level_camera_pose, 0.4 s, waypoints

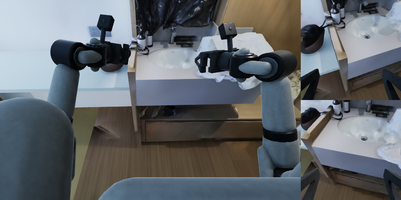R 216 284 497, -25 42 87, 96 1 27, 90. L -122 274 534, 28 41 87, 95 0 -31, 89. Base. Camera 538, 0 71 70, 100 0 0
R554571374475542587596501527090 L470568383528541587595500469089 B500500500

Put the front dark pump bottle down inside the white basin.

R554571374476542587596501526089 B515498500
